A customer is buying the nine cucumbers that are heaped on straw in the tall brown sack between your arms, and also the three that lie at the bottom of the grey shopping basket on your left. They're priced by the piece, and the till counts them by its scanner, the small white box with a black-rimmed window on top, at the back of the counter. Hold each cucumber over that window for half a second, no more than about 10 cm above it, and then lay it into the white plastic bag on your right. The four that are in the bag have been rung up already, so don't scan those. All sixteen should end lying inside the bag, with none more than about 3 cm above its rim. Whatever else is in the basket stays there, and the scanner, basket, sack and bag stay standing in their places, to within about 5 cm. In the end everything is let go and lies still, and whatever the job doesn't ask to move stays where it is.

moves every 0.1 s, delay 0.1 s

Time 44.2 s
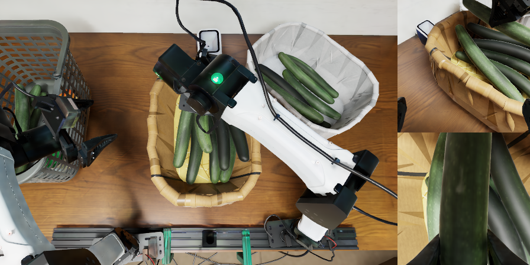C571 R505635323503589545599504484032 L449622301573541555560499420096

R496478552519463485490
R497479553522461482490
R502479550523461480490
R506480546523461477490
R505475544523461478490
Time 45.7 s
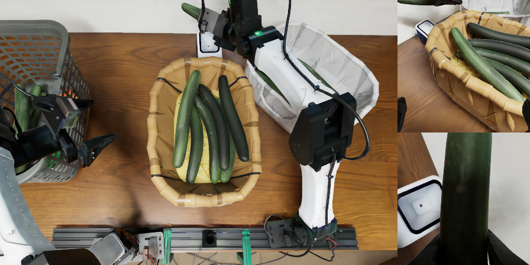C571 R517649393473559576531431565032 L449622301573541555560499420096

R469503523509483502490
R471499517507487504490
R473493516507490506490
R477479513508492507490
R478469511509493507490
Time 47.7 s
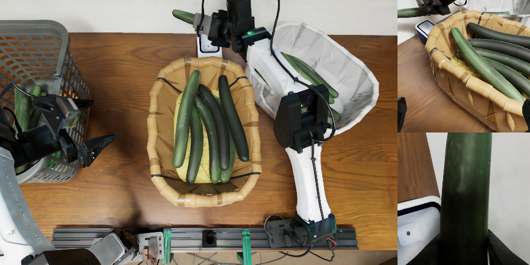C571 R511655401459554574520426565032 L449622301573541555560499420096

R534438471501505505490
R554453465493510507490
R568470462485515508490
R575495460476519509490
R574511460472520510490
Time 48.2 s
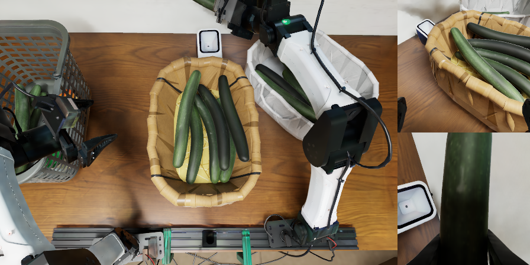C571 R527633389462555574530431566032 L449622301573541555560499420096

R571519459470521511490
R570520458469521512490
R569516458470521513490
R568509459472521513490
R566503463475520512490
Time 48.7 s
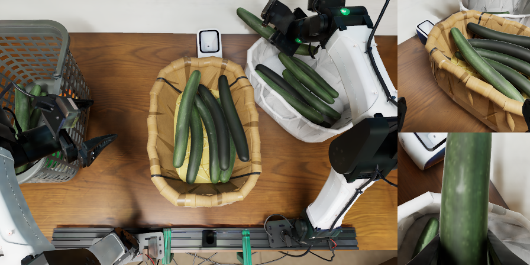C571 R561641370473582550560473576032 L449622301573541555560499420096

R564504464476519512490
R555527469476517513490
R548554475475514513490
R529582482476509514490
R513596485478504514490
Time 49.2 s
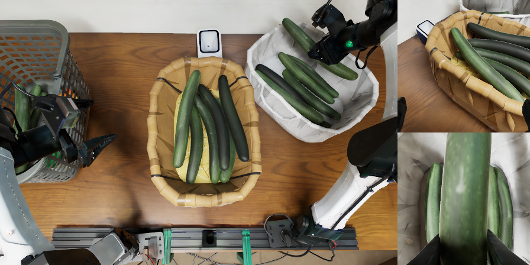C571 R585645359472589535578499563032 L449622301573541555560499420096

R501592488482501513490
R496582488484500511490
R496566488488500509490
R498555487490500507490
R498549486490500506490
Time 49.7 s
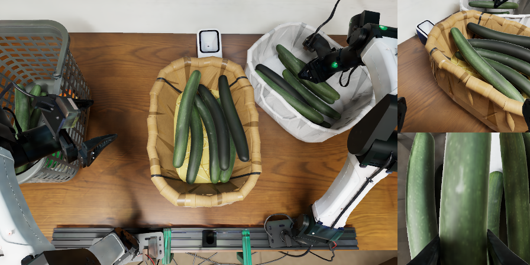C571 R585667359465590527578512562032 L449622301573541555560499420096

R499549485491500505490
R499551485491500505490
R499551484490500504490
R499548483490500504490
R499544483490500504490
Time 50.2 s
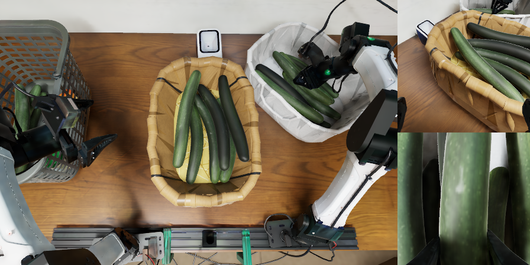C571 R585677360464589527578513562032 L449622301573541555560499420096

R499537483491500504490
R499532483491500504490
R498528483491500504490
R498527483491500504490
R499527483491500504490
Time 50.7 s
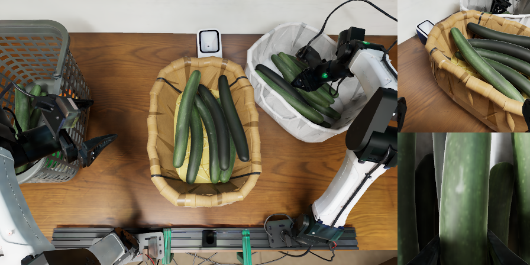C571 R585680359463589526578514561032 L449622301573541555560499420096

R499527484491500504490
R499524486492500503490
R499515490495500502490
R499514491496500501490
R500513491496500501490
